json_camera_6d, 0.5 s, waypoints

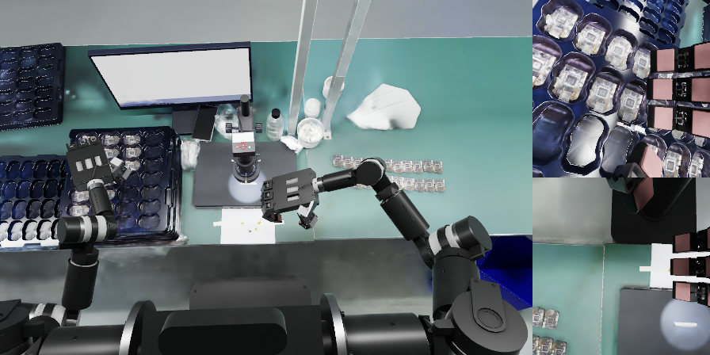R 92 131 1278, -28 93 23, -48 -34 81, 74, tips -31 89 163, -11 167 191, -17 191 168, -15 210 139. L -528 -26 1323, 44 -41 80, 90 19 -40, 33, tips -21 -99 158, -33 -129 147, -40 -151 125, -39 -170 99. Camera 1466, 1 -34 -94
{"right": {"position": [0.092, 0.131, 1.278], "rotation": [-0.833, -0.113, -0.542, -0.479, -0.342, 0.808], "gripper": 0.074, "thumb": [-0.031, 0.089, 0.163], "index": [-0.011, 0.167, 0.191], "middle": [-0.017, 0.191, 0.168], "ring": [-0.015, 0.210, 0.139]}, "left": {"position": [-0.528, -0.026, 1.323], "rotation": [-0.014, -0.890, -0.456, 0.898, 0.190, -0.398], "gripper": 0.033, "thumb": [-0.021, -0.099, 0.158], "index": [-0.033, -0.129, 0.147], "middle": [-0.040, -0.151, 0.125], "ring": [-0.039, -0.170, 0.099]}}

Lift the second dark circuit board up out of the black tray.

{"right": {"position": [0.092, 0.131, 1.278], "rotation": [-0.833, -0.113, -0.541, -0.478, -0.342, 0.809], "gripper": 0.074, "thumb": [-0.031, 0.089, 0.163], "index": [-0.011, 0.167, 0.192], "middle": [-0.017, 0.191, 0.168], "ring": [-0.014, 0.211, 0.139]}, "left": {"position": [-0.532, -0.014, 1.366], "rotation": [-0.030, -0.889, -0.458, 0.905, 0.170, -0.389], "gripper": 0.032, "thumb": [-0.021, -0.099, 0.158], "index": [-0.033, -0.128, 0.147], "middle": [-0.040, -0.151, 0.125], "ring": [-0.039, -0.170, 0.099]}}
